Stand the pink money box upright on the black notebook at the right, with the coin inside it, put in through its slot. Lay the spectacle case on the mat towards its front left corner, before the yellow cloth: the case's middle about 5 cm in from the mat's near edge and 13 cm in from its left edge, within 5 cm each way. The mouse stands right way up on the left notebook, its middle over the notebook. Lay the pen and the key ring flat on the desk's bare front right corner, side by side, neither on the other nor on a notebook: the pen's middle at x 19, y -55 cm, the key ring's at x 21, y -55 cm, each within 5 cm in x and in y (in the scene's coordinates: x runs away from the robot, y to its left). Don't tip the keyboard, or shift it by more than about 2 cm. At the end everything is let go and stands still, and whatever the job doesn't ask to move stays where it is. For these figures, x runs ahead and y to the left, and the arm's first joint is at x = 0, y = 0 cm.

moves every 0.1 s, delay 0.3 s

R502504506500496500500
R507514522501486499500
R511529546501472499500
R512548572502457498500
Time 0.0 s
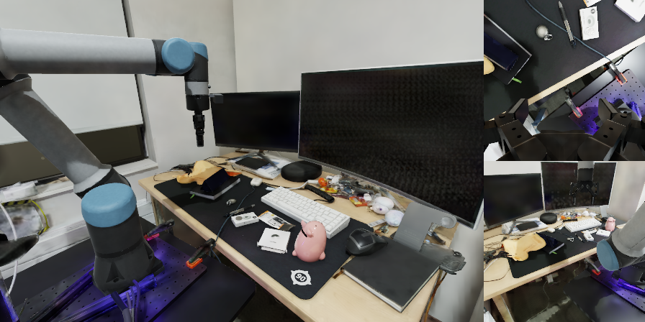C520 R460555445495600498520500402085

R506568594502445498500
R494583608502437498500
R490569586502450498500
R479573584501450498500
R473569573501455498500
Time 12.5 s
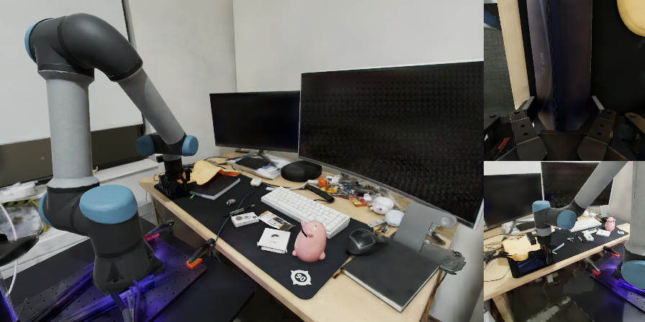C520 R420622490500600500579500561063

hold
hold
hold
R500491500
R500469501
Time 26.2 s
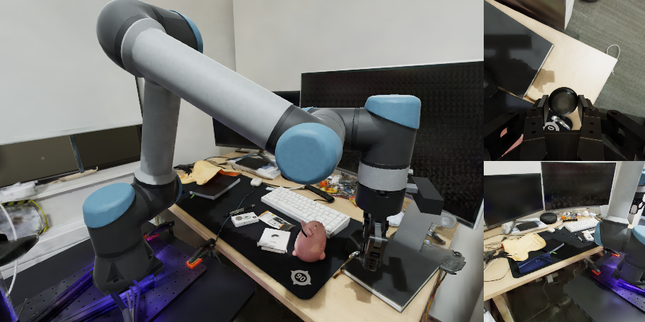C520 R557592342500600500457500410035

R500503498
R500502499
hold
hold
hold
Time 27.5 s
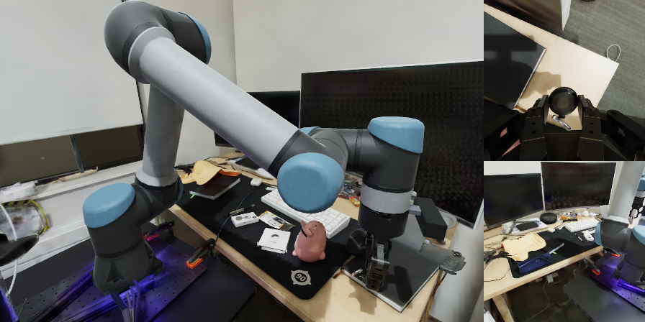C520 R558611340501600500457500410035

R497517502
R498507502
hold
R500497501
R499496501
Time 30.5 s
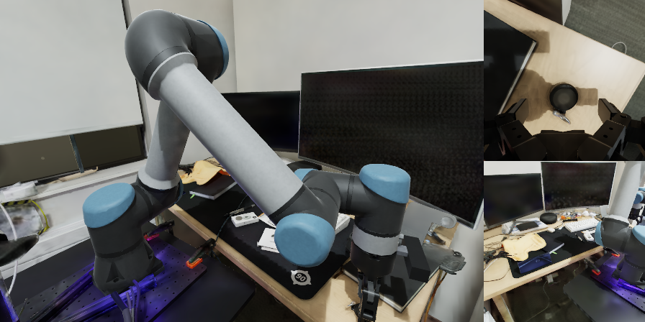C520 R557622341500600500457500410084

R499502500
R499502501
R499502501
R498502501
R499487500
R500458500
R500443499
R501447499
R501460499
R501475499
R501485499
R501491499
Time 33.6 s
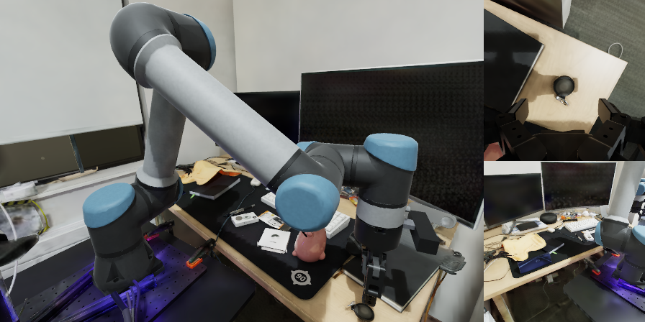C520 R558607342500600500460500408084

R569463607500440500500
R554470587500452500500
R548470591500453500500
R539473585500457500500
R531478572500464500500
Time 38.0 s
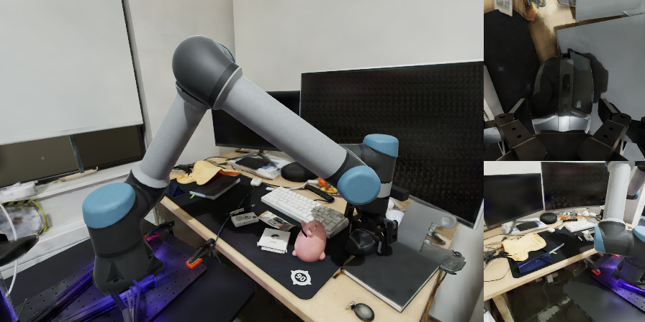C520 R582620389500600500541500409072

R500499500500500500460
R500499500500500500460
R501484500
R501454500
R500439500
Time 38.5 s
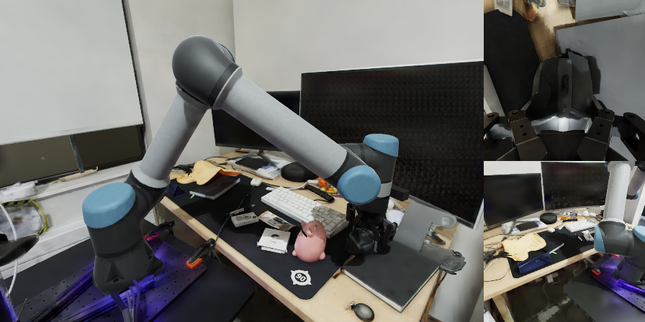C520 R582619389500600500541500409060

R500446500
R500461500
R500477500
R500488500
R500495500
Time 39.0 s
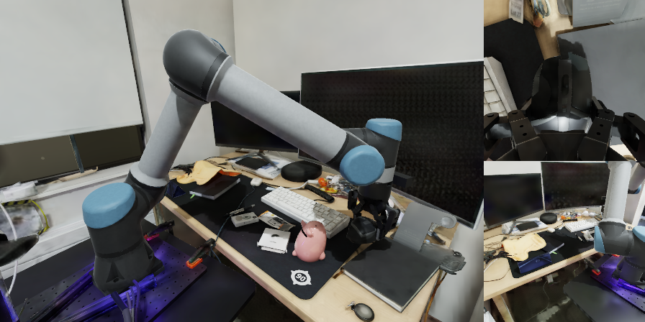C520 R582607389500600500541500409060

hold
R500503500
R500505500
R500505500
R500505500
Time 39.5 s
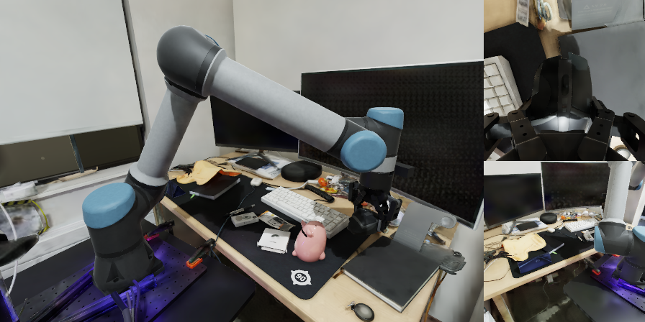C520 R582603389500600500541500409060

R499505500
R499504500
R499503500
R499502500
hold
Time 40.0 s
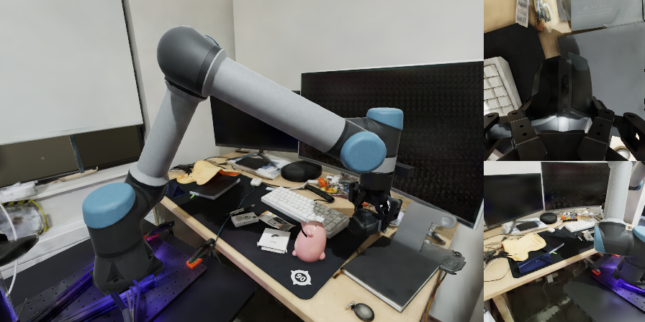C520 R582603389500600500541500409060

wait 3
R498500508
R490499530500497500490
R478499563500494500490
R460499602500490500490
R438498637500485500490
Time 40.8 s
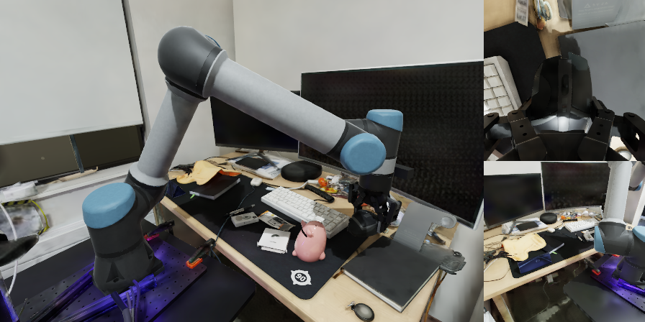C520 R582604390500600500541500409060

R445497616500488499490
R424497633500485499490
R440497598500489499490
R415497617500486499490
R433497588500489499490
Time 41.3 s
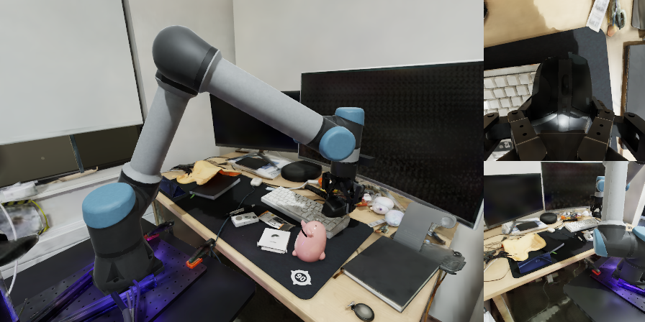C520 R568605422499600500552501414060

R403498608500485499490
R423498582500488499490
R392499597500485499490
R415498572500488499490
R386499582500485499490
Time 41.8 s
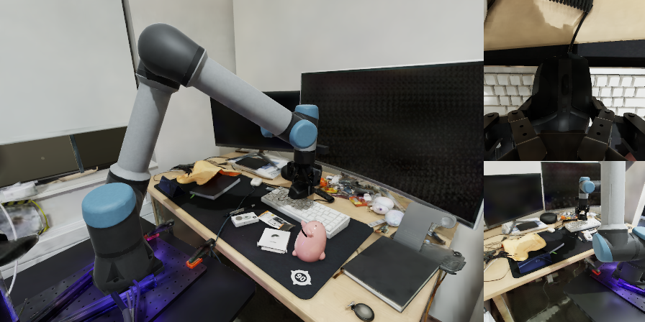C520 R545606453499600500563501422060

R411499560501489499490
R385500565501486499490
R411499547501489499490
R390500549501487499490
R378501545501485499490
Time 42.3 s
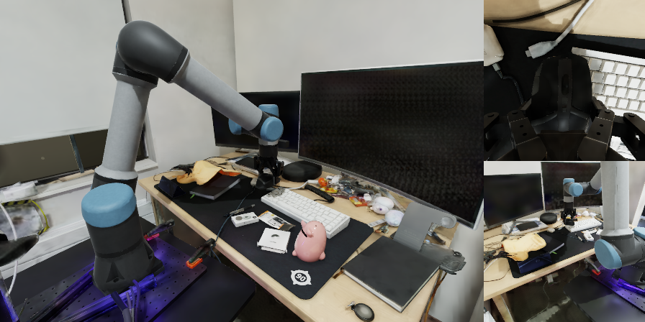C520 R516606477499600499573500432060

R400500534500488499490
R398501528500488499490
R410501520500490499490
R427500514501492499490
R449499509501494499490
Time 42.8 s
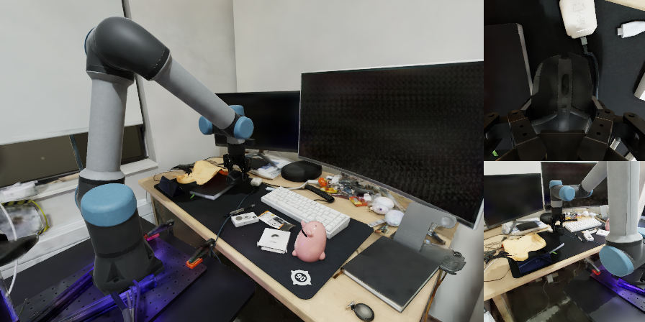C520 R484607490499600499582500442060

R469498506501496499490
R484498504
R492497502
R497497502
R499497501
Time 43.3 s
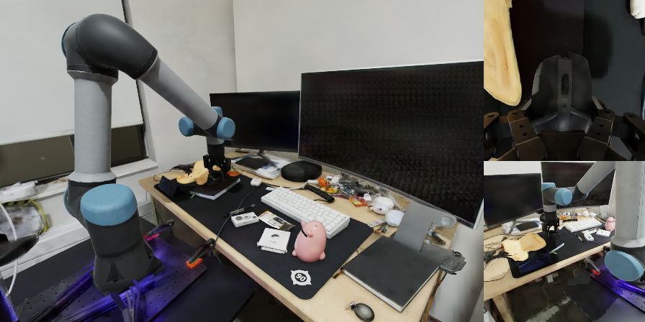C520 R466608494499600499586500448060

R500497501
R500498501
hold
hold
hold
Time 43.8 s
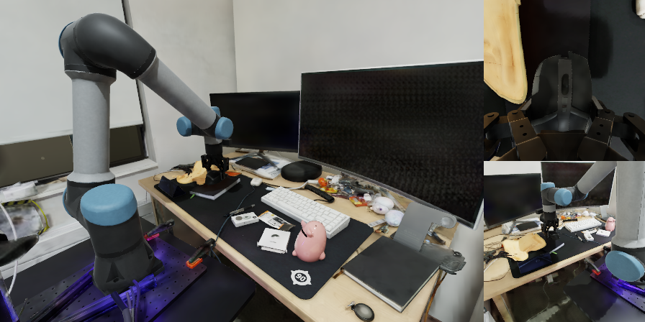C520 R465608494500600500586500449060

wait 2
R501510500
R501529499
R501539499
R501535499
R501526499
R501516499
R500509499
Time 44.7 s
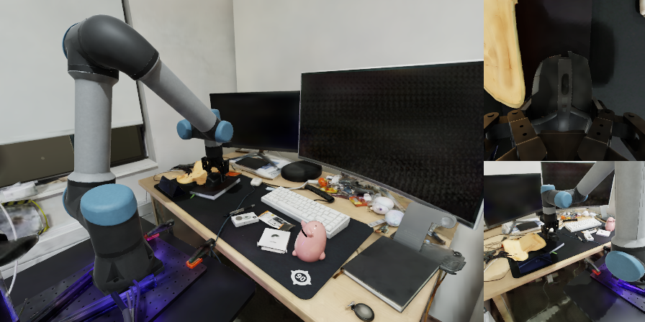C520 R465614494500600500586500449060

R500506499
R500504499
R500502499
hold
hold
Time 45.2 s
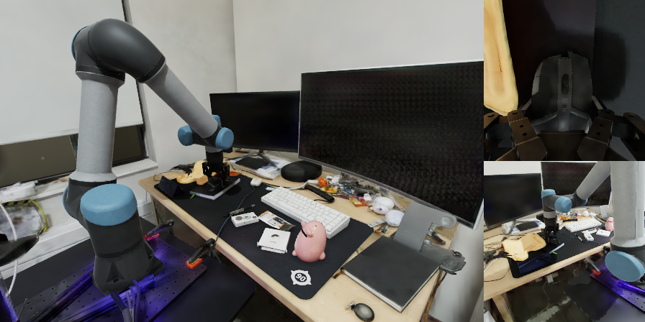C520 R466617494500600500586500449060

hold
R500499500500500500514
R500499500500500500514
R500499500500500500514
R500499500500500500514
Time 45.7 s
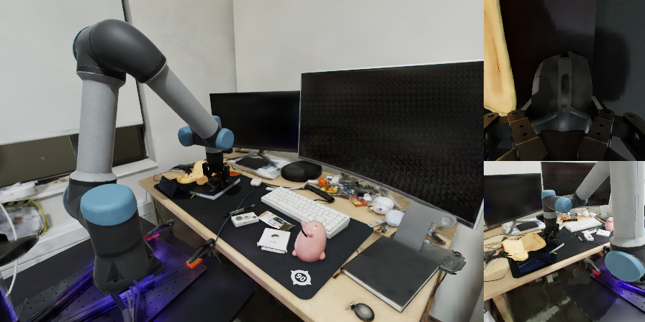C520 R466618494500600500586500449060

R500499500500500500512
hold
hold
hold
hold
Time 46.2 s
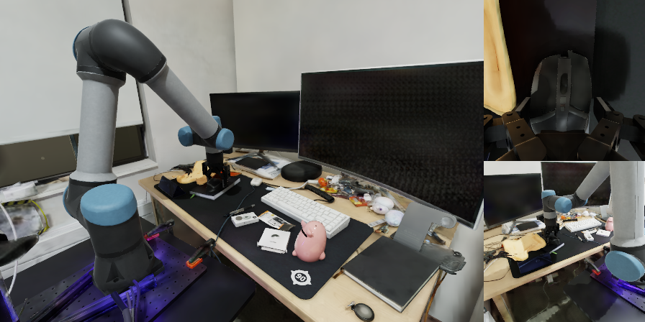C520 R465618494500600500586500449074

R501486501
R501462501
R500450500
R500456500
R500469500
R500482500
R500491500
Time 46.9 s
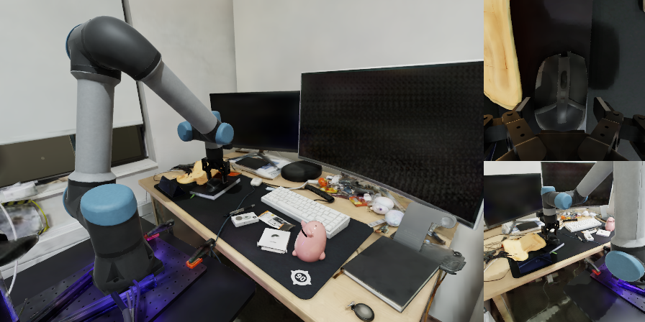C520 R466608494500600500586500449074

R500496500
hold
hold
hold
hold
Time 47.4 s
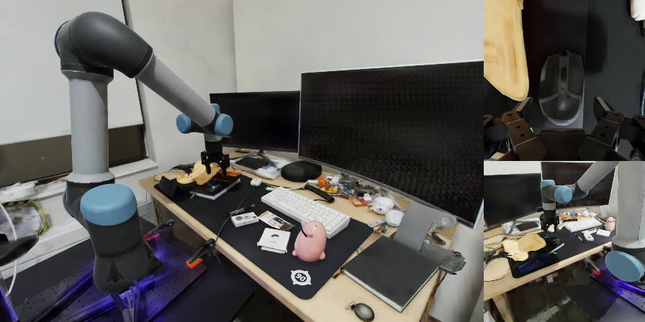C520 R466605494500600500586500449074

hold
R509499491500503500500
R530497466500512500500
R554494430500522500500
R572493394500533500500
R560495407500529500500
R557496393500532500500
R546498394500532501500
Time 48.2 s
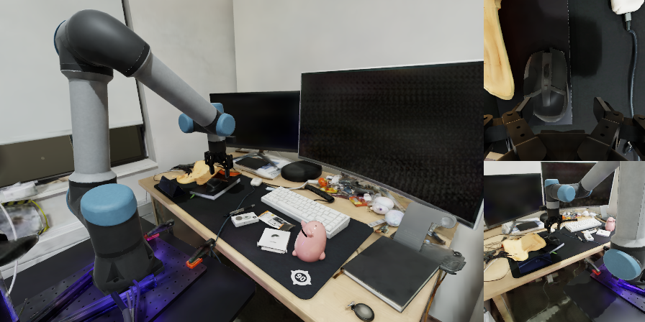C520 R477603480500600500577500436074

R535499407500528501500
R523500432500521501500
R512501457500513500500
R505501477500507500500
R501502489500504500500
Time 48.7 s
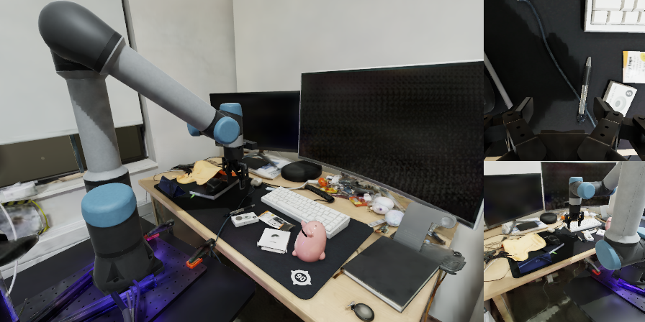C520 R490602452500600500555500417074

R499502495
R499502497
R499501499
hold
hold
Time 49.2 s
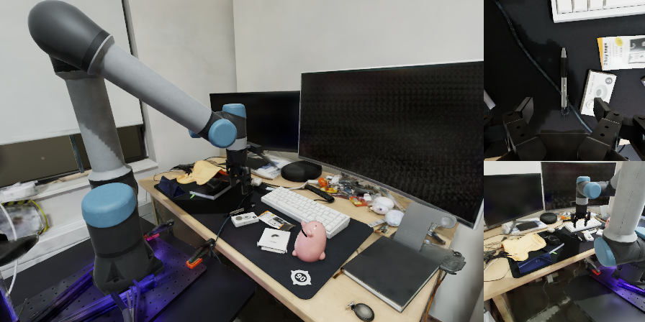C520 R491602448500600500551500414074

hold
hold
R500500501500499500460
R500500501500499500460
R500500500500499500460
hold
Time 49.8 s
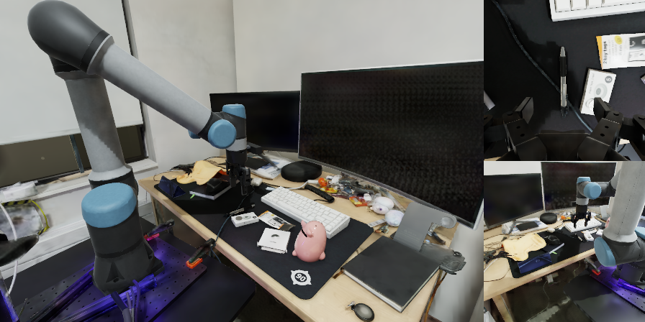C520 R491602448500600500551500414074

R500500500500500500465
R500500500500500500480
R500500500500500500492
R500500500500500500492
hold
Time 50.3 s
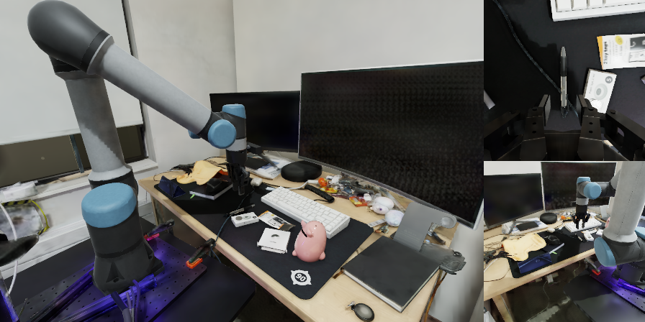C520 R491602448500600500551500414031

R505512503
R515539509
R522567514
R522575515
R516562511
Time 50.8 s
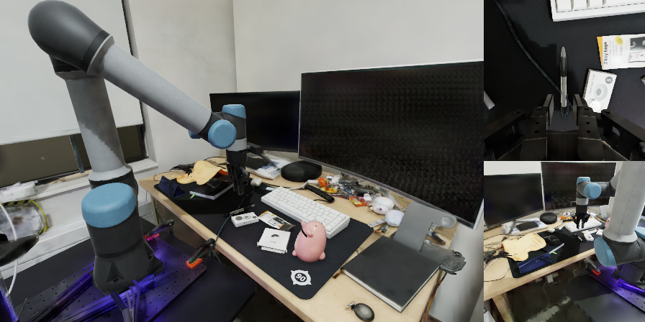C520 R492605448500600500551500414026

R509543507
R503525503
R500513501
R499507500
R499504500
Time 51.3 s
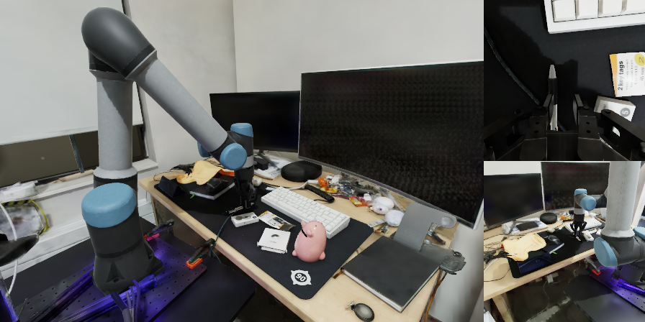C520 R497621452501600500551500414026

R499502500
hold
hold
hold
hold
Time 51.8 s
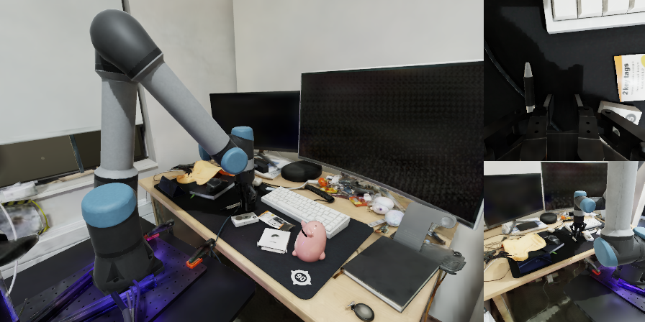C520 R497623452500600500551500414026

R500494500
R500487500
R500486500
R495485501
R490486502
R491489502
R487492502
R484494503
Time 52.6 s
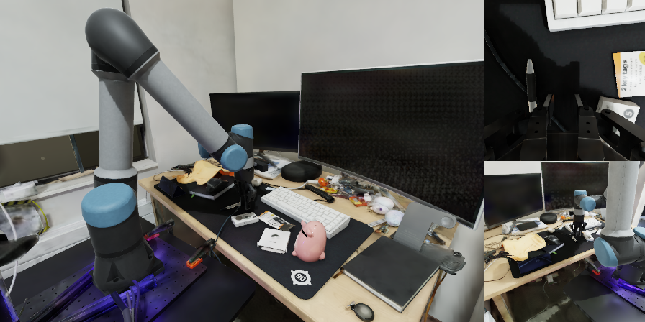C520 R496620452500600500551500414026

R485496502
R483497503
R483498503
R483498503
R484498503
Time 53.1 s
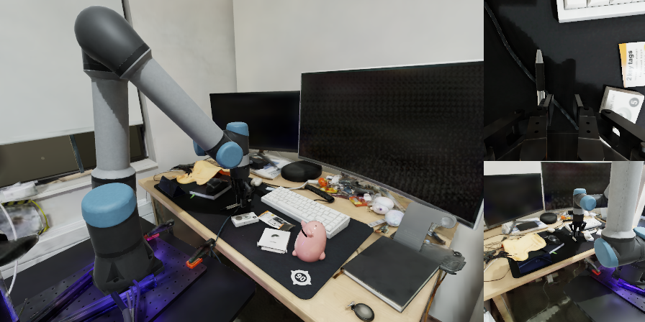C520 R492618452500600500551500414026

R485498502
R486498502
R487498502
R489499502
R490500502
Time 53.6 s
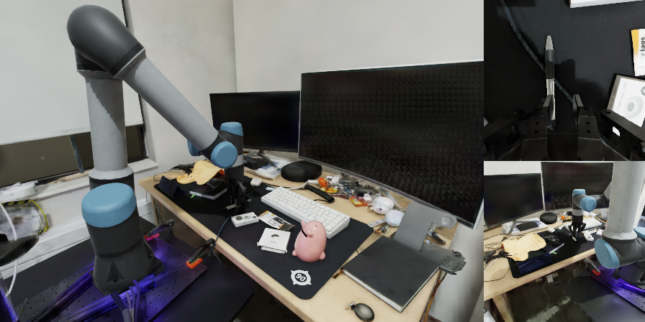C520 R487618453499600500551500414026

R491500502
R492501502
R493501502
R494501502
R496500501
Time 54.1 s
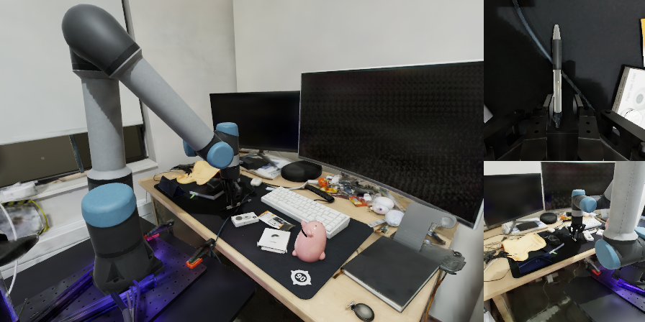C520 R483619454499600500551500414026

R498501501
R499501501
R500502501
R501503501
R501504500
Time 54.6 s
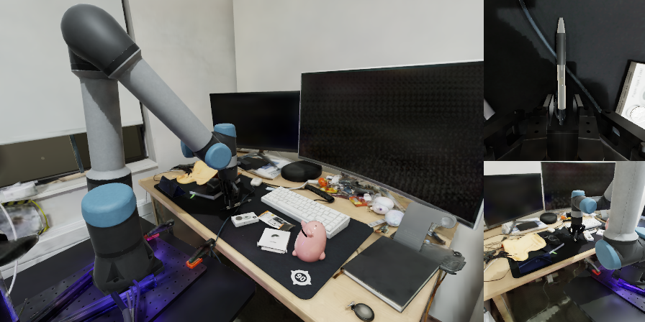C520 R481620454500600500551500414026

R501504500
R501504500
R501504500
R501504500
R501504500
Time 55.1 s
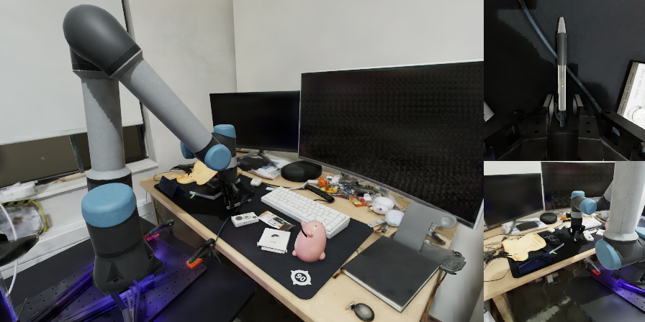C520 R481621454500600500551500414026

R501504500
R500504500
R500504500
R500503500
R501502500
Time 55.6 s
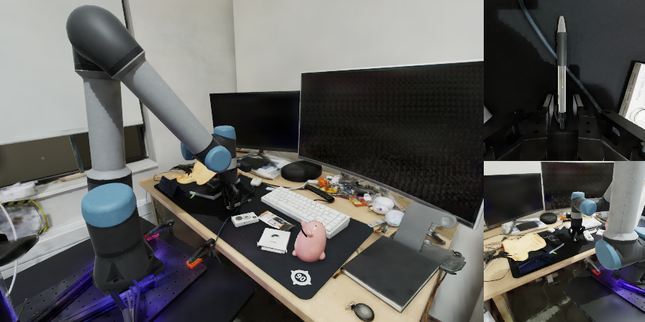C520 R481622454500600500551500414026

hold
hold
hold
hold
R500500500500499500474
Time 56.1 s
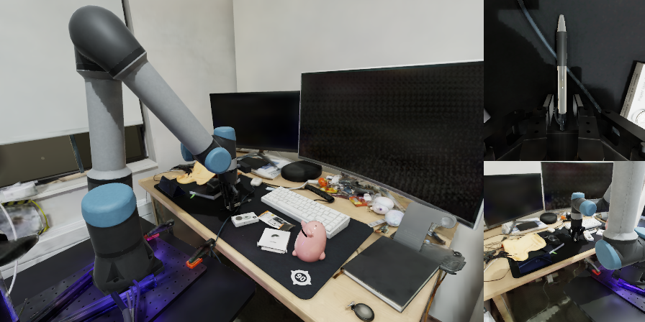C520 R481623454500600500551500414026

R500499500500499500474
R500499500500499500474
hold
R500500500500500500487
R500500500500500500490
R500499500500500500490
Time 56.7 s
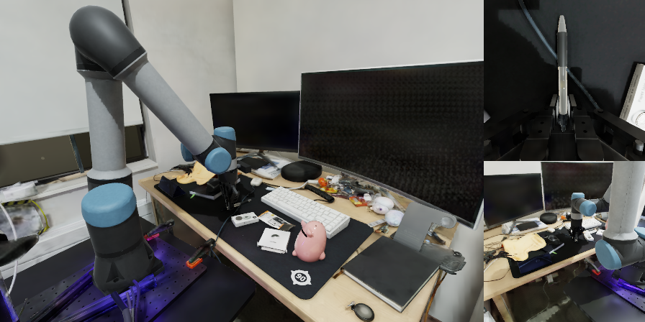C520 R481623454500600500552500414010

R501493501500500500490
R504477502
R506455503
R505432503
R502416501
R498412499
R496424498
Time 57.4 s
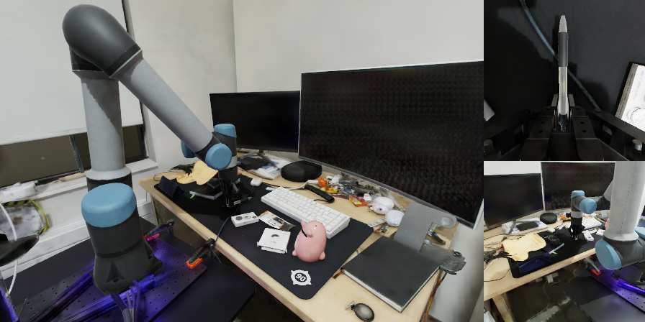C520 R482616454500600500552500415010

R496446498
R497466498
R499482499
R500491500
R500495500
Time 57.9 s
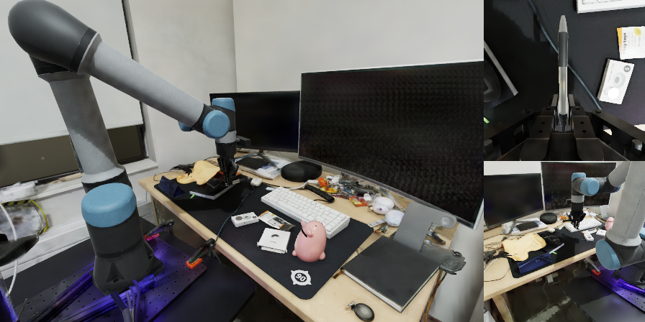C520 R481595454500600500552500415010

R501497501
R501498501
hold
hold
hold
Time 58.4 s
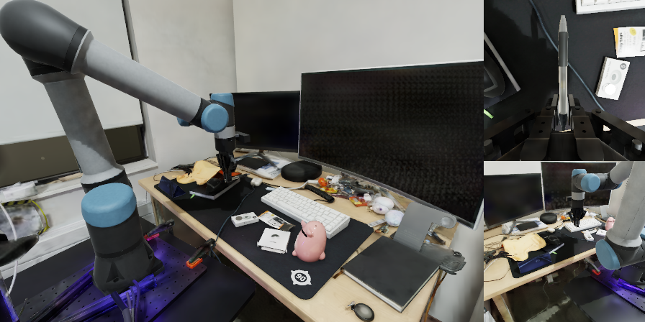C520 R481593454500600500552500415010

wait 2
R505500497500502500490
R519500490500507500490
R540499478500515500490
R565498460500524500490
R588497439500534500490
R606497415500542500490
R586498427500535501490
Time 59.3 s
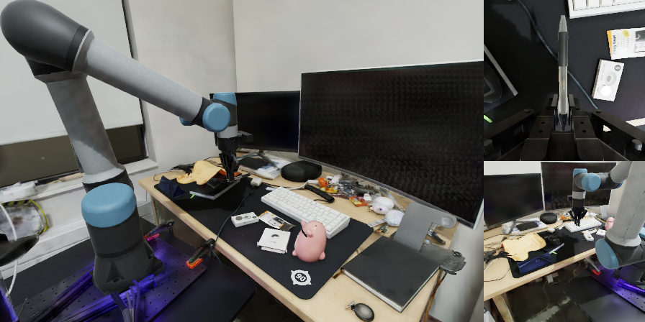C520 R487592451500600500545500411010

R592499406500540501490
R593500384500544501490
R574501403500536501490
R575501379500542501490
R552502408500531501490
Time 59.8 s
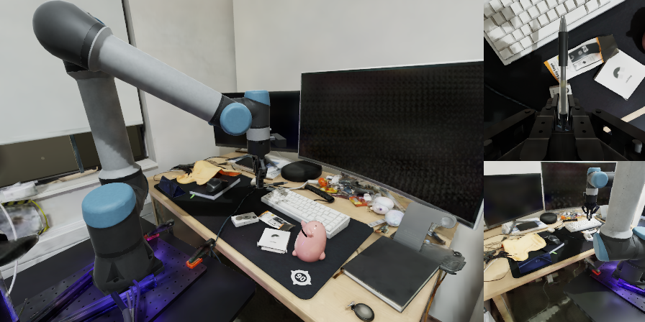C520 R518591424500600500503500400010

R553503383500537500490
R550504362500541500490
R538503384500534500490
R533504369500537500490
R523505364500537501490
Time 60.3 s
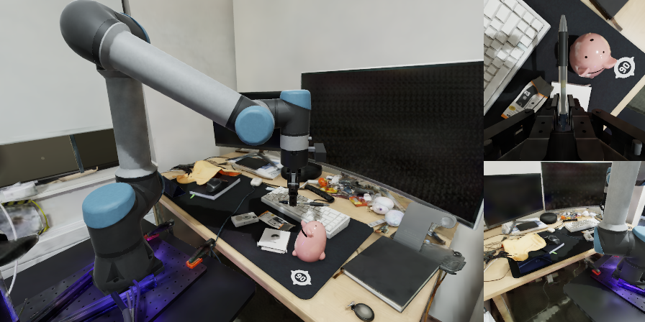C520 R536591390500600500465500406010

R515504393500529501490
R508505393500528501490
R502505405501525501490
R499505422501520500490
R498504445501514500490
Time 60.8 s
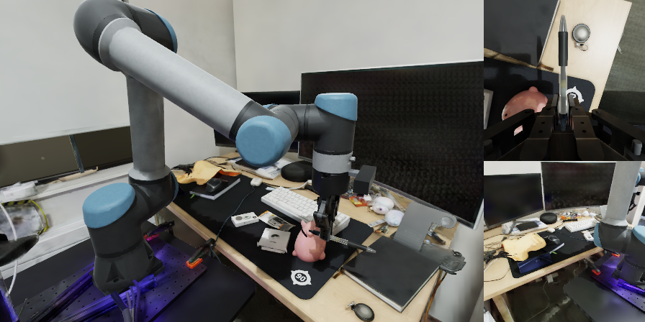C520 R543591357500600500437500422010

R498503466500509500490
R498503482500505500490
R499502491
R499502496
R500502498
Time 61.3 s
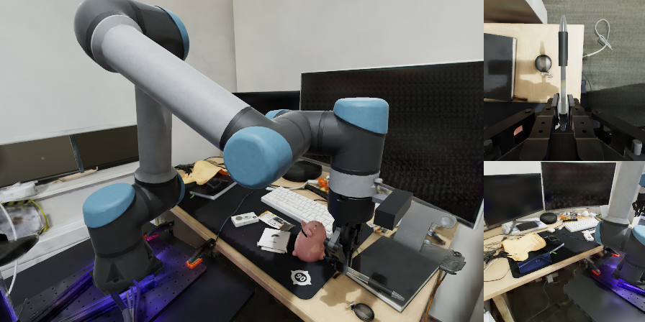C520 R543592339500600500425500434010

R500502499
hold
hold
hold
hold
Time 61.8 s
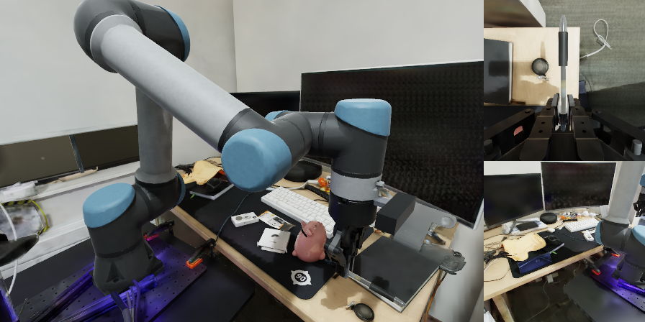C520 R543593337500600500424500435010

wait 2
R501509500
R503532498
R503562498
R501587499
R498597501
R495586502
R494562502
